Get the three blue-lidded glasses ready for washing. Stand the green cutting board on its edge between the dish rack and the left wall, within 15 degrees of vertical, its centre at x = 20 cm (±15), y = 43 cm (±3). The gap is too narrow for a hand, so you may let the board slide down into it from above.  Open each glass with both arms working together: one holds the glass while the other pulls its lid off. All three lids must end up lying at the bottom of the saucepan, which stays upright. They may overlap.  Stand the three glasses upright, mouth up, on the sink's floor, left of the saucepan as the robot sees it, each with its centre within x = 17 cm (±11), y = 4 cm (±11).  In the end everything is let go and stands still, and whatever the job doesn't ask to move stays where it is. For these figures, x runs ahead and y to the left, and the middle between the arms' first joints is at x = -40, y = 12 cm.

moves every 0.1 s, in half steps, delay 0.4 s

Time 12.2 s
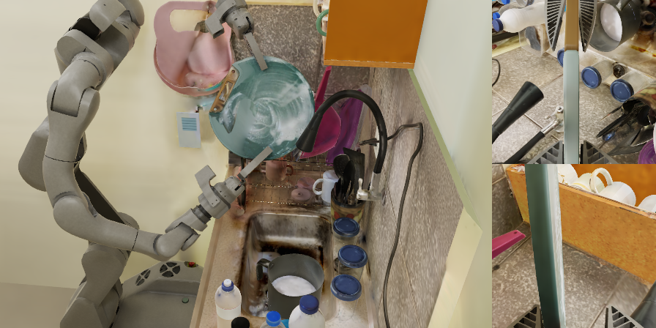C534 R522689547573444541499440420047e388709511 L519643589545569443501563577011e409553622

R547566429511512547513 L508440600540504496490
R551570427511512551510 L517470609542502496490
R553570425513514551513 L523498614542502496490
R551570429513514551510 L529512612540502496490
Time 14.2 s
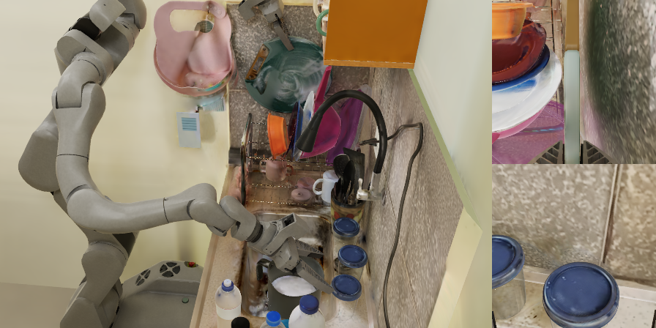C534 R562744481576565505509498400118e416694485 L544652648548588507509487599011e429558618

R496506502 L504602502
R496504500 L504602502
L502588502
L500574502e540514514
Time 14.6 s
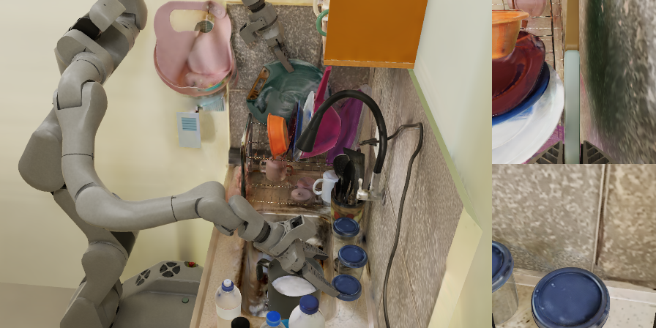C534 R564744479575567505507499400119e421692485 L545672648548587508509486599011e434559618

L500542500e524506516
L498516500
L500504498
hold
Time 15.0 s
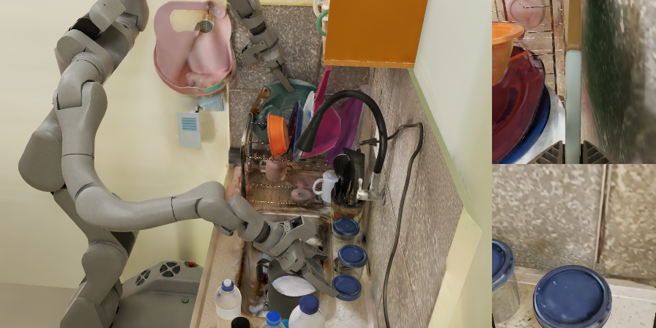C534 R564744479574567505508500400119e421692485 L546690649548587508509486599011e442562618

hold
hold
L500500498500502500519
L500500498500502500519
L500500500500500500516
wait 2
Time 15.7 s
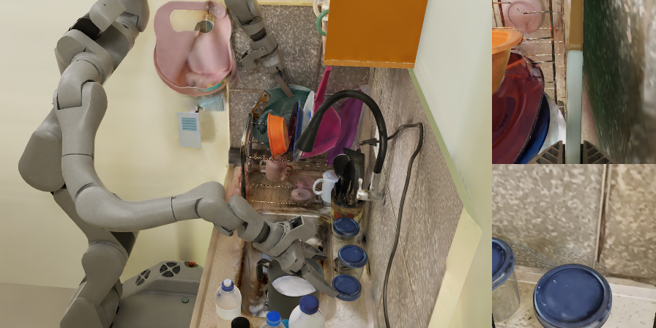C534 R563744479574567505508500400119e421692485 L546694649548588508509486599012e445563620

hold
hold
L489472495498500500507
L481442486496500500507
